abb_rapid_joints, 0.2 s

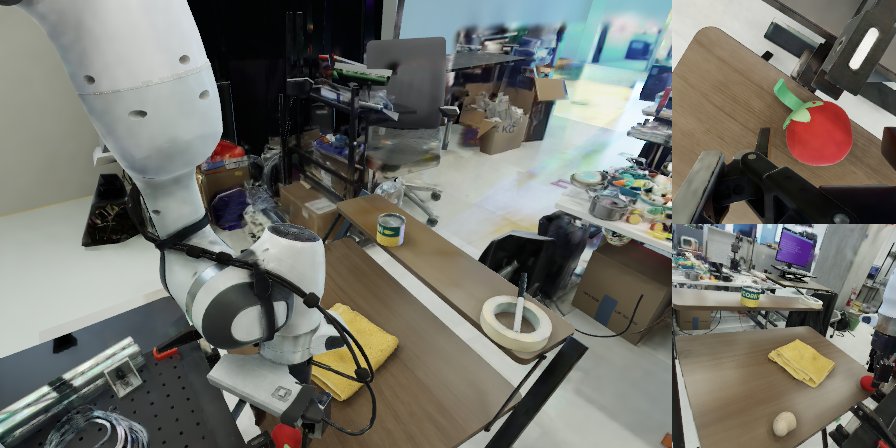R joints -4 31 -7 -141 -18 163 -26, 398 -88 48, -17 -11 -98, -55 83 0, 81. Camera 286 -435 649, 44 73 -52, 85 -52 0
MoveAbsJ [-4.0,30.7,-6.5,-141.4,-17.7,163.1,-26.0], vmax, fine, tool0;
g_MoveTo 81.3;

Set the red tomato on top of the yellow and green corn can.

MoveAbsJ [-3.2,34.8,-7.3,-139.5,-17.8,165.1,-24.8], vmax, fine, tool0;
g_MoveTo 81.4;
